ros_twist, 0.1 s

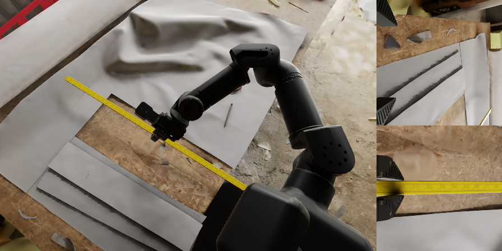R 494 -171 76, 38 1 -93, 2 -100 0, 25. L 370 335 127, 78 -23 -59, -26 -97 3, 108. Camera 190 51 1034, 21 -31 -93, -84 -55 0

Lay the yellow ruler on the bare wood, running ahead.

right_twist: {linear: {x: 0.004, y: 0.001, z: -0.063}, angular: {x: 0.00, y: 0.03, z: 0.00}}
right_gripper: {position: 0.000}
left_twist: {linear: {x: 0.000, y: 0.000, z: 0.000}, angular: {x: 0.00, y: 0.00, z: 0.00}}
left_gripper: {position: 0.108}
